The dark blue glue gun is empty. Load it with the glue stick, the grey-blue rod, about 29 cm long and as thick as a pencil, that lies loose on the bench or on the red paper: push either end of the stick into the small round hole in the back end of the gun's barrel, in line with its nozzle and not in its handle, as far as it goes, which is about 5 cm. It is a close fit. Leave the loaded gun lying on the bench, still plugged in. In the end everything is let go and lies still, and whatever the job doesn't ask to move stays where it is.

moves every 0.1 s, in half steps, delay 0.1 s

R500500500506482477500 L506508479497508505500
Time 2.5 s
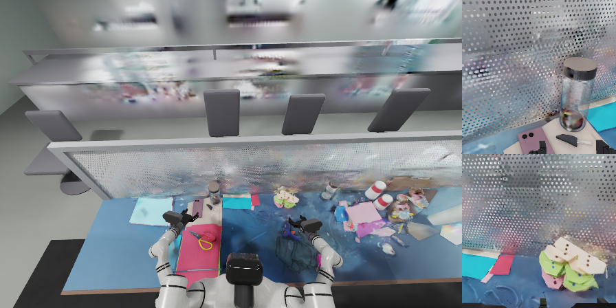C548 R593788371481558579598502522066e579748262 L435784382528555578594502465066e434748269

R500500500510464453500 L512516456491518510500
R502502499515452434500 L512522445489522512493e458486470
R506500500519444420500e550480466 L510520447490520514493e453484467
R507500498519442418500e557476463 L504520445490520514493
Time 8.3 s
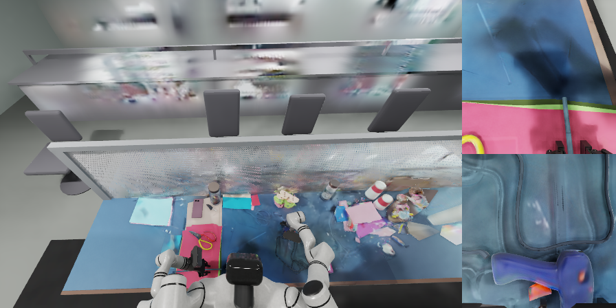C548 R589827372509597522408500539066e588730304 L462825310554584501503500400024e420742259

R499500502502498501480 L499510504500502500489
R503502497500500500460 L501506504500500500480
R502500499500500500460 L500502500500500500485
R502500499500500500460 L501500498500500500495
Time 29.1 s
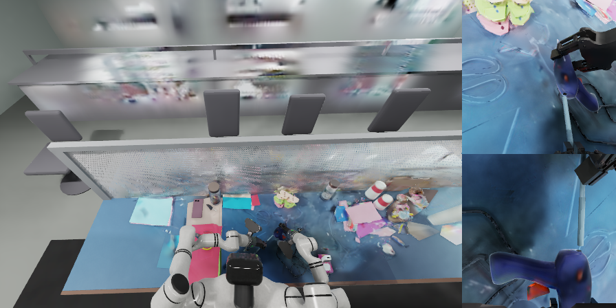C548 R575808363490584553447450568041e594743267 L545806340556581517561473426005e446726320

L501500496
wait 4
L502500501
L505500503
L509500506
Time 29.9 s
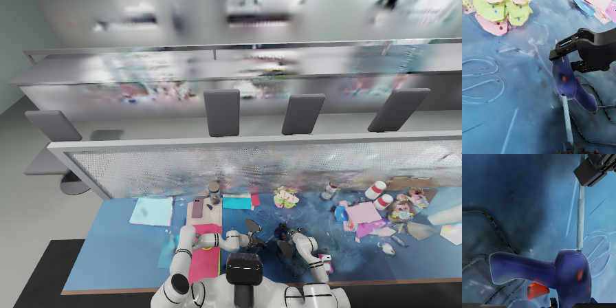C548 R575808363490584553447450568041e594743267 L546806340557581517561472426005e447726320

L511500507
L513498507
L513498507
L511496505
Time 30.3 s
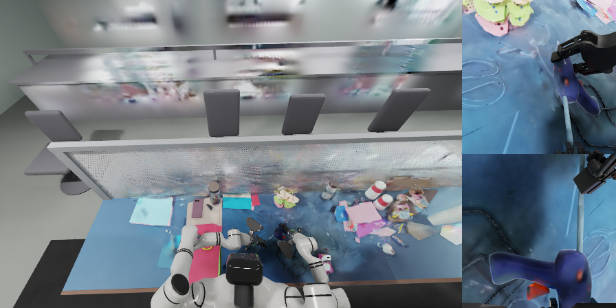C548 R576808363490584553447450568041e594743267 L547807342556581516561473426005e449725321

L509496504
L507496504
L504498501
hold
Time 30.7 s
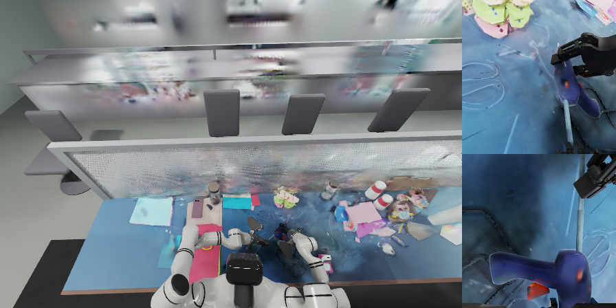C548 R575808363490584553447450568041e594743267 L548806342556581516561473426005e450725321

hold
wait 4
L510500509
L520500518
L528498520
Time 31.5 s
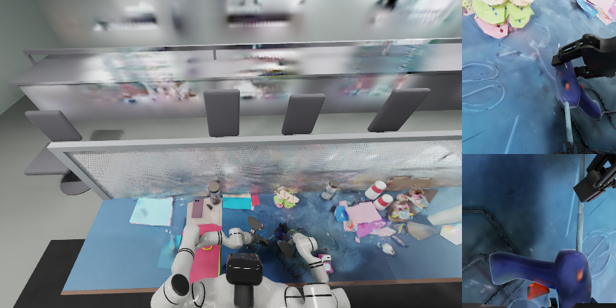C548 R576808363490584553447450568041e594743267 L550807344556581516562473426005e452724321

L526496517
L522494512
L520494511
L516496510
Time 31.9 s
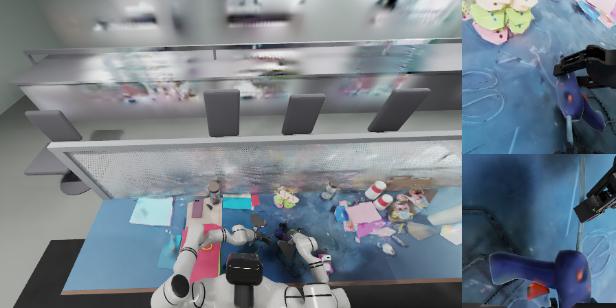C548 R576808363490584553447450569041e594743267 L553807347556581516561473426005e456723322

L516496510e516482508
L511498507e512482509
L510496509
L512496511
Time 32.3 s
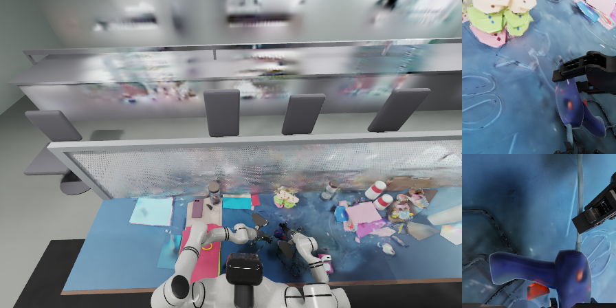C548 R576808363490584553447450569041e594743267 L555807348556581516561472426006e460720323

L512496509
L509494506
L507494506
L503496503
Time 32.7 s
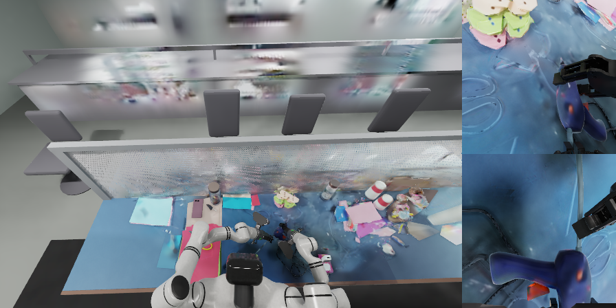C548 R576808363490584553447450568041e594743267 L556807349556581516561473426006e461720323

L503496503
L503496503
L503496503
L503496503
L503496503
L503496503
L503498503
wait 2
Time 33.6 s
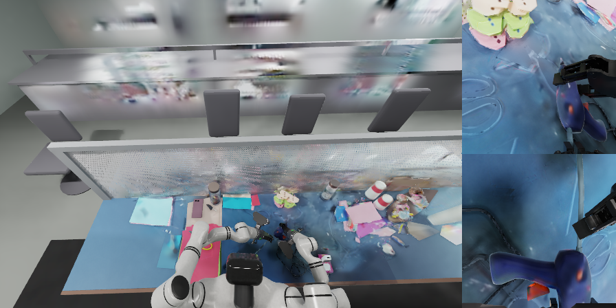C548 R576808363490584554447450568041e594743267 L557807349556581516561473426005e461720323

hold
L503498503
L507498504
L505498503
L503498503
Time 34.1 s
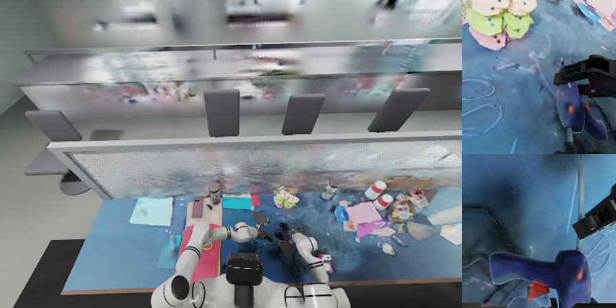C548 R576808363491584554447450568041e594743267 L557807350556581516561473426005e462720323

R496500499 L503498503
R496500499 L503498503
R494500498 L501496502
R494502498 L501498502
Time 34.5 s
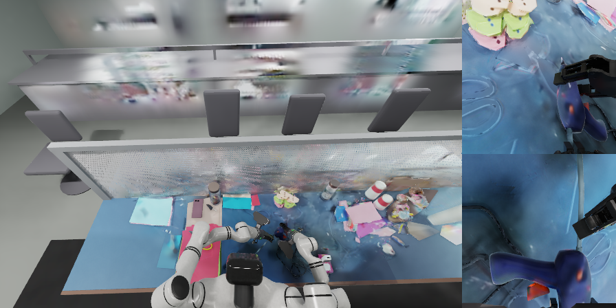C548 R576808364491584554447450568041e594743267 L557807350556581516561472426005e462720323

R494502498
R494502498
R494500498
R494500498
R495502497
R495502497
R494500498
R494500498 L502498501501498498522
R495502497 L502498501501498498522
R494502498 L500500500500500500515
R507496506 L490510497
R507496504 L492506498
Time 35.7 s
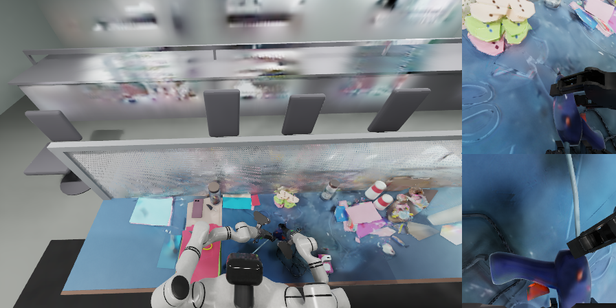C548 R575808363489584553447450569041e594743267 L558806350558580517561472426025e462720323

R503498503 L497504497
L497502497
L483484495
L468464489
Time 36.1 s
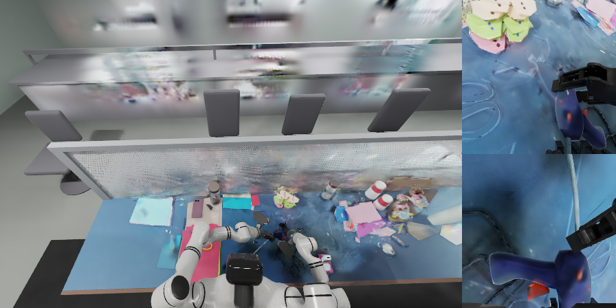C548 R575808363490584553447450569041e594743267 L558805349557580517561472426025e460720323

R508510508496490493490 L446462494
R514520516490480485490 L433470497
R512514516491484487490 L448484501
R509512515491484487490 L447486498
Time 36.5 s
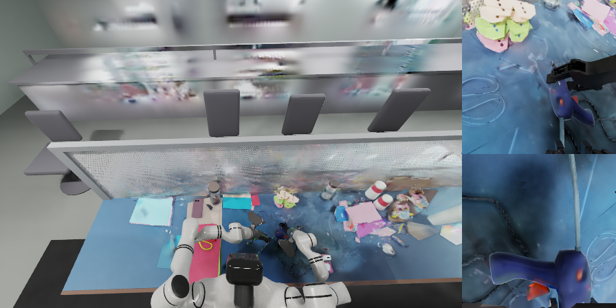C548 R577811365491587549439456566041e596741272 L549798347557580516561472426025e449717326

R511518513488482484490 L437482488
R510514515491484487490 L437486494
R510514517491484487490 L437486496
R512518516488482484490 L435482489
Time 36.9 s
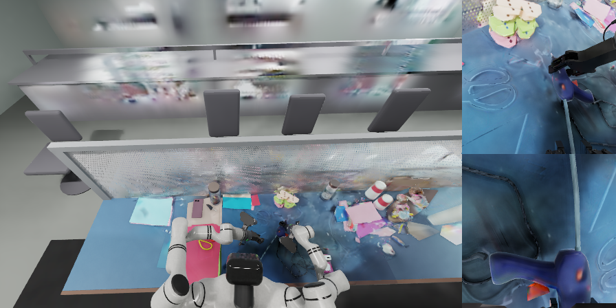C548 R579814368494591541427468561041e597738282 L538794344557580516561472426025e438715325

R510514515491482487490 L438488492e441498482
R512516518490480485490 L465496499e469504486
R517524521486478482490 L489500501
R514520526487476480490
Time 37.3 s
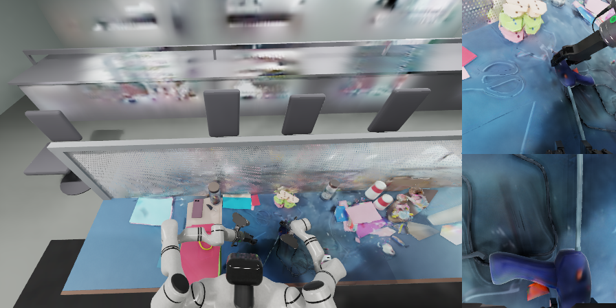C548 R582819370499595533416482552041e596734292 L529793342557581517561472426025e429715323

R512516524488478482490
R506510518490484489490
R503510513494490492490
R501514511496490493490
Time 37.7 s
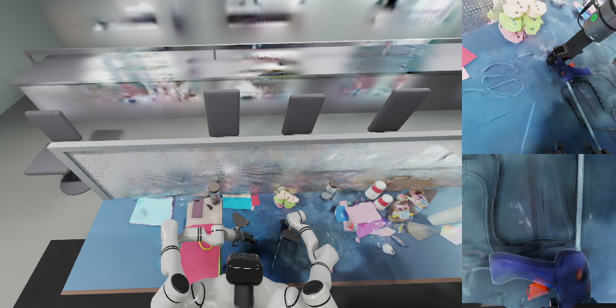C548 R585822374506597525409495541041e591729302 L529792342557581517561472426025e429715323

R502514507496490493490
R500508506495494495490
R499510504
R497512503
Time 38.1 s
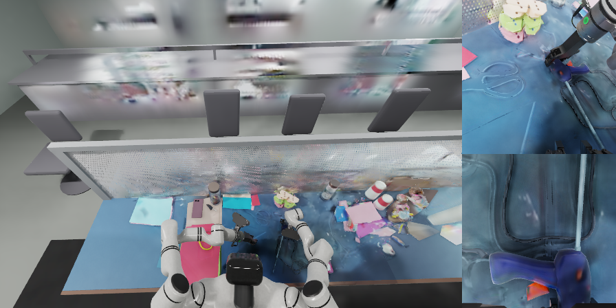C548 R586825376509597522407500536041e587727307 L529792343557581517561472426025e429715323

R498514499
R498510499
R498504501
hold
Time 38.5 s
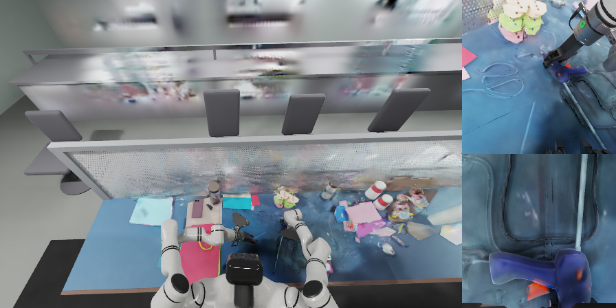C548 R586827376509597522407500536041e585727307 L529792343557581517561472426025e429715323

hold
hold
hold
R498500499500500500516
R498500499500500500516
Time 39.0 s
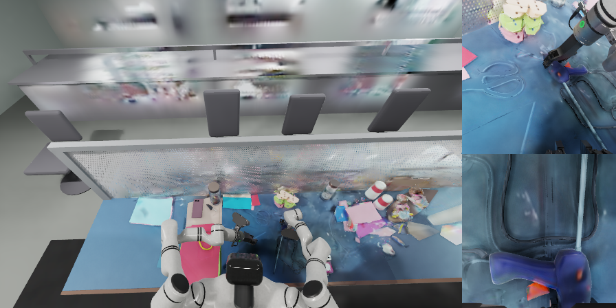C548 R586827376509597522407500536041e585727308 L529792343557581517561472426025e429715323

R498500499500500500513
hold
hold
hold
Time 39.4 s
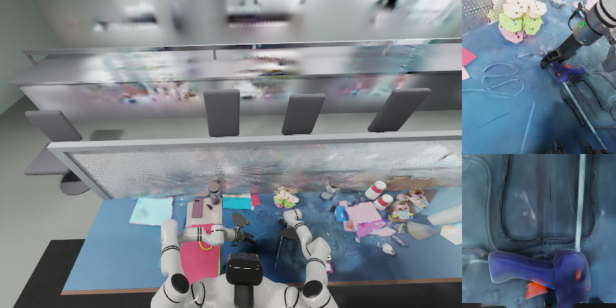C548 R586827376509597523407500536055e586727307 L529792343557581517561472426025e429715323

hold
R502474499
R501450496
R506430493
R506422485
R503414480
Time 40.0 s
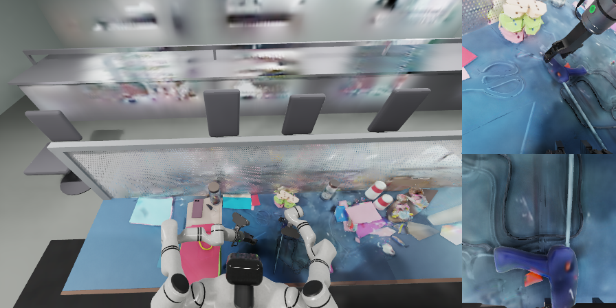C548 R584816375508597523406500535055e590726306 L529792343557581517561472426025e429715323

R502412478
R505448487
R507484496
R505500497
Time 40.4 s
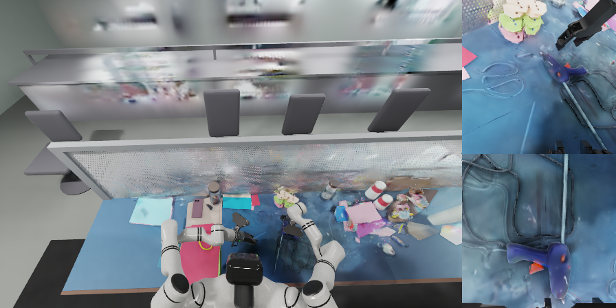C548 R584802372509597523406500535055e596723304 L529792343557581517561472426025e429715323

hold
hold
hold
hold
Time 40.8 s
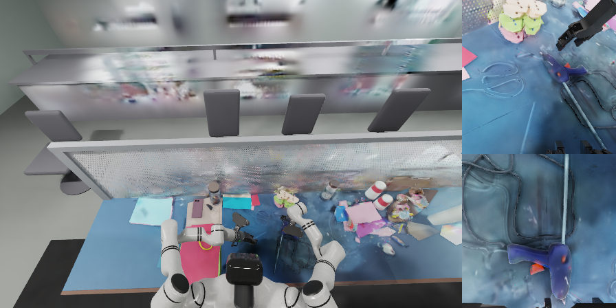C548 R584802372509597522407500535055e596723304 L529792343557581517561472426025e429715323

hold
hold
hold
hold
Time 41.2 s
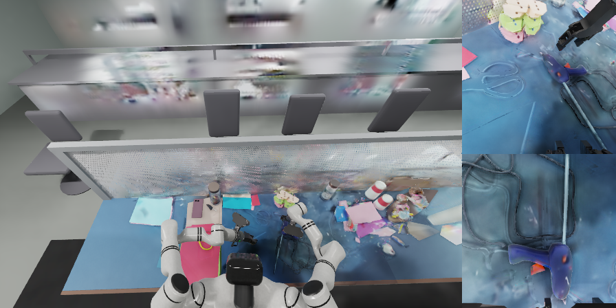C548 R584802372509597522407500536055e596723304 L529792343557581517561472426025e429715323

hold
hold
hold
hold
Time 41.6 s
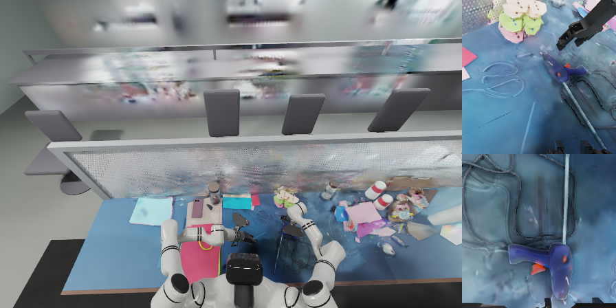C548 R584802372509597522407500536055e596723304 L529792343557581517561472426025e429715323

done
